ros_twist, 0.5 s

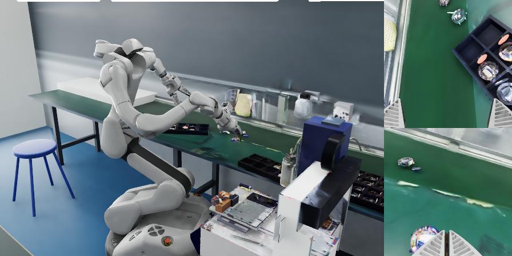R 561 141 122, 32 68 -66, 95 -22 24, 2. L 115 504 163, 54 28 -79, -31 -81 -50, 119. Camera 921 -1608 806, -32 88 -34, 94 34 0

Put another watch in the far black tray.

right_twist: {linear: {x: -0.217, y: 0.203, z: -0.007}, angular: {x: 0.00, y: 0.02, z: 0.35}}
right_gripper: {position: 0.000}
left_twist: {linear: {x: 0.000, y: 0.000, z: 0.000}, angular: {x: 0.00, y: 0.00, z: 0.00}}
left_gripper: {position: 0.119}
